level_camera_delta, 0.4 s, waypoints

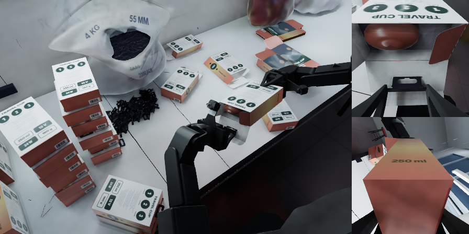R 306 579 618, -80 -6 -60, -15 -95 29, 55. L 159 604 466, 75 43 50, 64 -32 -70, 51. Camera 832, 0 75 66, 100 1 0

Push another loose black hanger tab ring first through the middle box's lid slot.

R501500500500500501495 L509500509502500498489
